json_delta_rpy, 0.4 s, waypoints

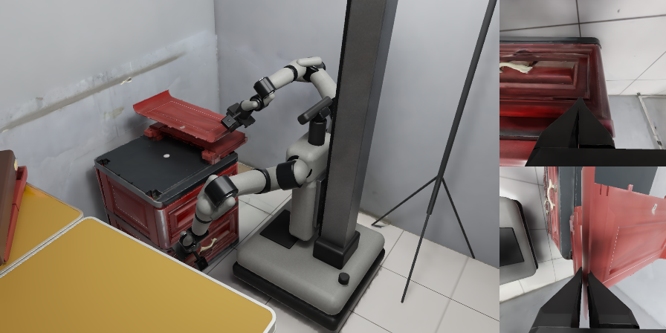R 327 49 630, 50 8 -86, 87 -1 50, 6. L 347 378 209, 54 -7 -84, 9 100 -2, 0. Camera -600 1236 1483, 48 -67 -56, -82 -58 0

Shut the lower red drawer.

{"right": {"position": {"x": 0.1, "y": -0.5, "z": -8.3}, "rotation": {"roll": 0.2, "pitch": 0.1, "yaw": 0.0}, "grip": 0.00}, "left": {"position": {"x": -3.5, "y": 1.7, "z": 6.4}, "rotation": {"roll": 0.3, "pitch": -1.0, "yaw": 0.1}}}
